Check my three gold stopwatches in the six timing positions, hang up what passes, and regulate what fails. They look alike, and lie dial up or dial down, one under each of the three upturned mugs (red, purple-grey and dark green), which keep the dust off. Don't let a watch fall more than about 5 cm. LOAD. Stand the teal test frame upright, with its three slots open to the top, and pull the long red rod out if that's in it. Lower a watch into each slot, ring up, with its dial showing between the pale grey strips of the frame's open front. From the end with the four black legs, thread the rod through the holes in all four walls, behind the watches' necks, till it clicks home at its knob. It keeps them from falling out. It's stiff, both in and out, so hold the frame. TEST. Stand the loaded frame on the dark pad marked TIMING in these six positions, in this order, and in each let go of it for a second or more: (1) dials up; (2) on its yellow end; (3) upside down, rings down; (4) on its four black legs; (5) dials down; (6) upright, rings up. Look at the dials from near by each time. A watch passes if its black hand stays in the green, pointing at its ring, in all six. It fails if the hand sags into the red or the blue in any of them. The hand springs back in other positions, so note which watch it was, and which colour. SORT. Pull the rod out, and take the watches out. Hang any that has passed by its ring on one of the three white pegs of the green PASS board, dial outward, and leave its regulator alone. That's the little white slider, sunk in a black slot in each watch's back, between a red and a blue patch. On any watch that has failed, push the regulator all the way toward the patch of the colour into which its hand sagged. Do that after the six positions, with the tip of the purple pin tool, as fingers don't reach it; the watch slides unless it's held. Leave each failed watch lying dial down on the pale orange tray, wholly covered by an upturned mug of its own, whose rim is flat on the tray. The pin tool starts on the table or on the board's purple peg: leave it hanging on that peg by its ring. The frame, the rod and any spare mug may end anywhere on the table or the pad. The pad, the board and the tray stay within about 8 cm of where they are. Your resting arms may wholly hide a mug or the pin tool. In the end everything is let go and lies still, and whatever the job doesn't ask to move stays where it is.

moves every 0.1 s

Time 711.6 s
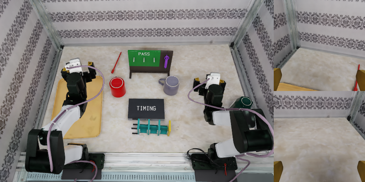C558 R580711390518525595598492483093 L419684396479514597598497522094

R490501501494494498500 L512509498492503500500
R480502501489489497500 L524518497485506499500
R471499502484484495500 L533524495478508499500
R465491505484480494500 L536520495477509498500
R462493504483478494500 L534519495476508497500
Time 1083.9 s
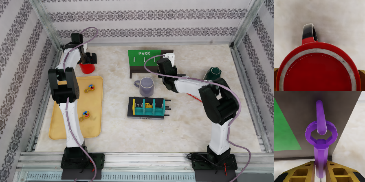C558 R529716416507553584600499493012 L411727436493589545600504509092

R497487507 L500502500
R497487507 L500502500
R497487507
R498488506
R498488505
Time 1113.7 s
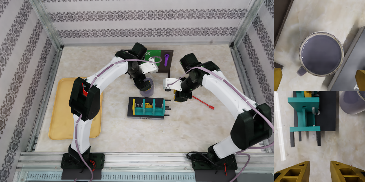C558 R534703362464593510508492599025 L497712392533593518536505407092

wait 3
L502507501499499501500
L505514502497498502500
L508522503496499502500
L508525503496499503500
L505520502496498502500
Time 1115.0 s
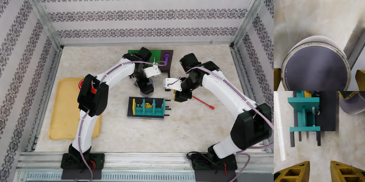C558 R534703362464593510508492599025 L501724393529595511534501406092

L503507504
L501508503499497501500
L502508503499497501500
L502506503
L501504502
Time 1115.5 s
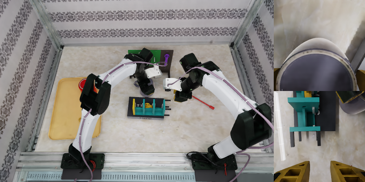C558 R534703362464593510508492599025 L502727393528596510534500406092

L500502502
hold
L500501502
L500501502
L499501502
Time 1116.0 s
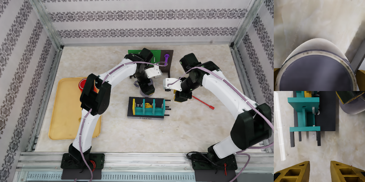C558 R534703362464593510508492599025 L502727393528595510535499406092

hold
hold
hold
hold
hold
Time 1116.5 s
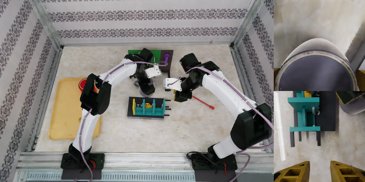C558 R534703362464593510508492599025 L502727393528596510536499407092

hold
L499500501501500500494
L500500501501500500494
L500500501500500500488
L500500501500500500488
L500500501500500500488
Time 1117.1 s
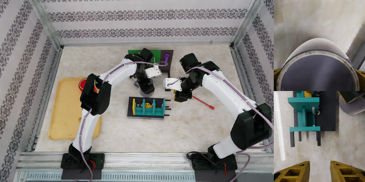C558 R534703362464593510508492599025 L502727393528596510536499407082

L500500501500501500488
L500500501500501500494
L500500500500501500494
L500500500500500500494
L500500500500500500504
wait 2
L499485499502500499500
L499470498503500497500
L498467498504500497500
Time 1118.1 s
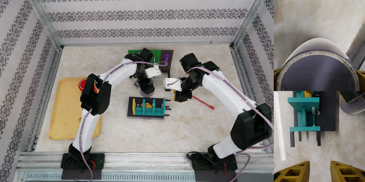C558 R534703362464593510508492599024 L502727393527596510536499407082

L497453497505499496500
L496439497507499494500
L496435498508499494500
L486431496509496493500
L475434493508494494500
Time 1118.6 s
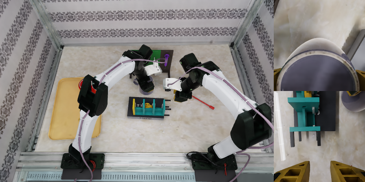C558 R534703362464593510508492599024 L501720392528595511536500407082

L464439490507492495500
L454450486504489497500
L450461483503488498500
L451467481502488498500
L464472484502491498500
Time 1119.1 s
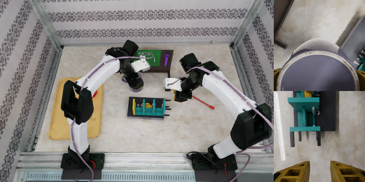C558 R534703362464593510508492599024 L487706389529594518546503411082

L465471483503491497500
L464472481504490497500
L457472476504489497500
L466472482505490497500
R492501499 L467474481505490497500
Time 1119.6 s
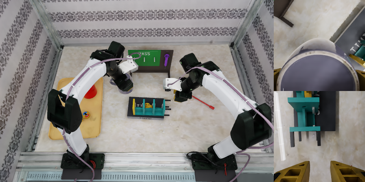C558 R534703362464593510508492599024 L472701383527594522556503417082

R484502498 L466479477504490498500
R477504498 L459483471503488498500
R481504501 L467482478503490498500
R481504505502503500500 L468483476504490498500
R479503507502503500500 L468487473504490498500
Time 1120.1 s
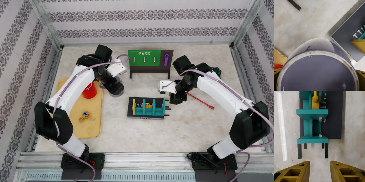C558 R528704359464593507506494600024 L461698376525594525564503423082

R474503506503503501500 L462492466503488498500
R479503507502503501500 L470489474504490498500
R480503507502503501500 L472491473504489498500
R478503507502503500500 L473496470504489498500
R473503507503502500500 L468502464503487498500
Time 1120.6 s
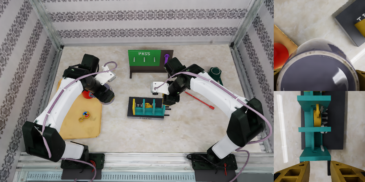C558 R520705358464593507506495600024 L449698365522593528573503432082

R478502506503502501500 L474498472504489499500
R479502507503503501500 L476500472504489499500
R478503508503503501500 L476505470503489499500
R473504507503503501500 L472511464503487499500
R477503507503502501500 L478507472503489499500
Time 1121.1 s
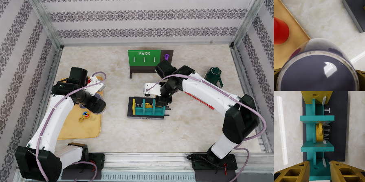C558 R512707358464593507506494600024 L439701354518593532581504442082

R478502507503503501500 L481510472503489499500
R476502507503503501500 L482514470503489499500
R473503506503503501500 L479520466503487499500
R477503506502502501500 L483514473504489499500
R485502507502503501500 L487513478503490499500
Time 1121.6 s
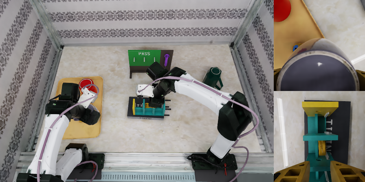C558 R505708357465593507506494600024 L432707343515592535588504453082

R492500509503503501500 L490514482503491499500
R494500508503502501500 L491515482502492499500
R494500507503501501500 L492513485503492499500
R494500507503501501500 L493510488503493500500
R494500507503501501500 L494510489502494500500
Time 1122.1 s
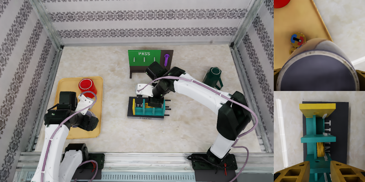C558 R504708358464593509507494600024 L429712338513592537591504459082

R494500506 L494509490502494500500
R496500504 L494509491502494500500
R498500502 L495508491502495499500
R499500500 L495508491502495499500
L496507493502496500500
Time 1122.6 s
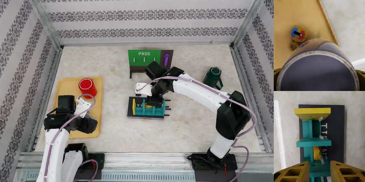C558 R503708359464593511508492599024 L428714335511592538593504463082

L498506494502498500500
L499504496
L499503496502498500500
L499503497
L499503497
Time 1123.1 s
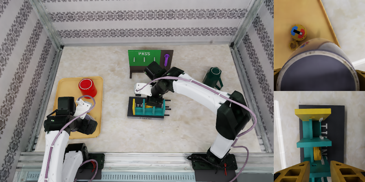C558 R503708359464593511508492599024 L427715334511592538593504464082

L499503497
hold
hold
hold
hold
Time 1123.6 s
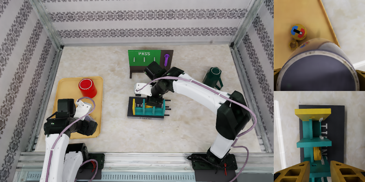C558 R503708359464593511508492599024 L428715334511591540594504465082

hold
R499507499498500499500 L494501509501500501500
R497514499497499497500 L489502518
R497520499496499496500 L485503525502500502500
R497522499495498495500 L485502532504503502500
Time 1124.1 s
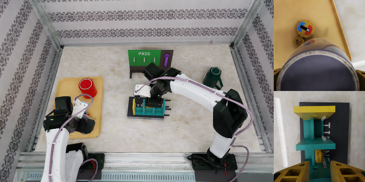C558 R502712359467594507507495600024 L423717336507593537596504471082

R498519500496499496500 L487498536507505502500
R499516501497499497500 L488496539508506502500
R499511501498498498500 L490496538508507502500
R499509501 L491495538509507501500
R499506501 L494494532509507501500
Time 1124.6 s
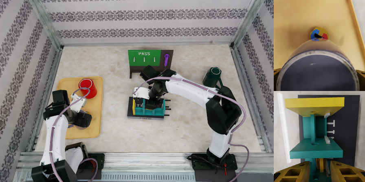C558 R502718359470595504507498600024 L417721344504594534596506472082

R499503501 L498494526508507500500
R500503500 L502494522507507500500
R500503500 L503497518505506499500
R500503500 L503500517503506498500
R500503500 L503502516501506498500
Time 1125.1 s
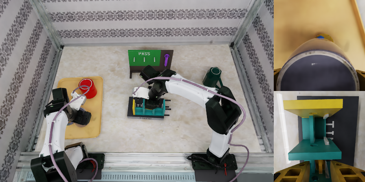C558 R502718359470595504507498600024 L416723347505594534595506471082

R500503500 L503504515499506498500
R500501500 L502504515498506498500
L501506513498506499500
L500507510496506499500
L500507508496506499500
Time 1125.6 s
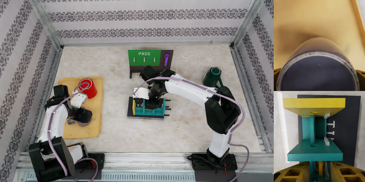C558 R502718359471596503505498600024 L417726350509596528595500468082

L500502509498506500500
L500501508499505500500
L500501506499505501500
L500501505500504501500
L500501504500504501500
L500501504500504501500
L500501504500504501500
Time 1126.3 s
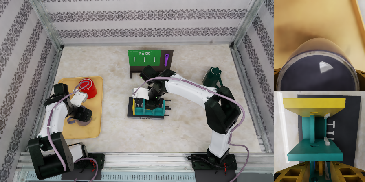C558 R502718359471596503505498600024 L417726351510596527594499467082

L500501504500504501500
L500501503500503500500
L500501502
hold
hold
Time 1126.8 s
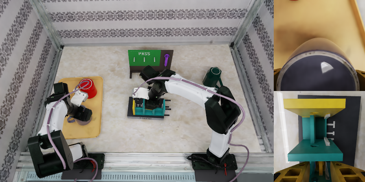C558 R502718359470595503505498600024 L417726352511596526594499465082

hold
R501500499499500499476 L500501501500501500514
R501500499499500499476 L500501501500500500512
R501501499499501499493 L500500500500500500508
R502501498
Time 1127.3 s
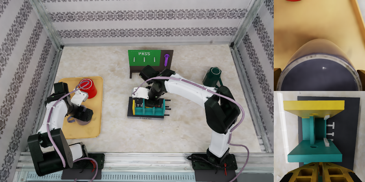C558 R501718359470595503505498600004 L417727352511596526593500464092

R502501499 L501499498
R502501499 L501499498
L501499498
L501499498
L501499498
L501499498
L501500498
L501500498
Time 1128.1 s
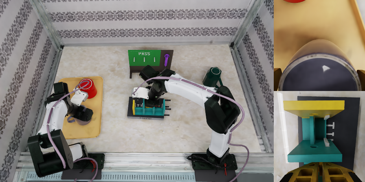C558 R501718359470595503505498600003 L416726353510596527593500464092

L500501498
L500501498
L500501498
L501501498
R501492499502500501497 L500492499504499501500
R502483498503501503497 L500482499509498502500
R503475498505501505497 L500475499513497503500
R503468498507501506497 L501475498513497502500
R503459498506501505497 L501487496507497501500
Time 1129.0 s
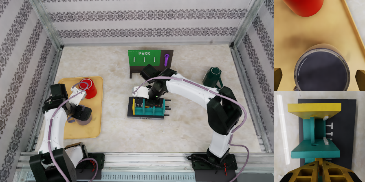C558 R501715359468595505507497600003 L416717353506590542593510466092

R503456498504500503497 L501497497502497500500
R501454500500499499497 L505491496503501499500
R500452500497498496497 L508479496507504500500
R501460495502494499497 L516477496507512500500
R503475487506491502497 L524481497505520499500
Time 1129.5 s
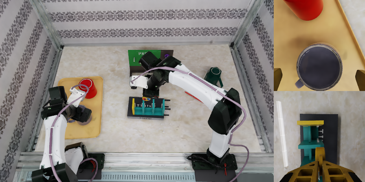C558 R499698362466594508506494600003 L418713351506588547592513464092

R505487478510486503497 L530486499502526497500
R501481477515482507497 L533487500502529497500
R494477482521480512497 L534486500502530496469
R488478490524479515497 L535486500503531496469
R485484493525479516497 L535486499503531496484
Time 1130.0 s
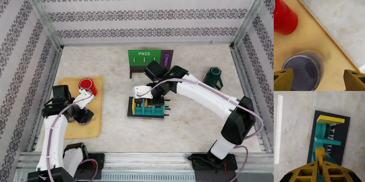C558 R501697351461591510488485598003 L428710349521588543577513437062

R483487495526479517497 L536487498502531495500
R481487495526479518497 L536487498501531495500
R480483496527478519497 L535486498501531495500
R478480496527478520497 L535486497502531495500
R477479494527478520497 L535486497502531495500
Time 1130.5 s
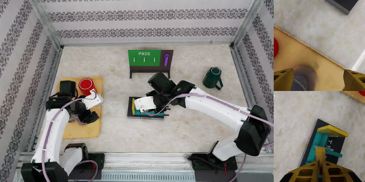C558 R500701346448583517471463588003 L439708347535588531550511414062

R477479492526477521497 L535487496501530495500
R476478491526477521497 L535486496501530494500
R477477491527477521497 L535487495501530494500
R477476491527477522497 L534487494501530494500
R477475490527477522497 L534487493500530494500
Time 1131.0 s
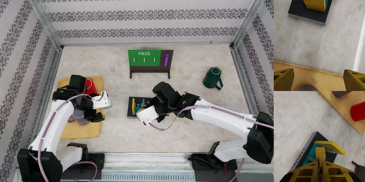C558 R497703341433572519458443570003 L450706346545588517517510402062

R478474489527477523497 L534487493500529494500
R477473488527477523497 L534487493499529494500
R478473487528477523497 L534487492499529493500
R478476486528477523497 L534487491498529493500
R479479485528477523497 L533488490498529494500
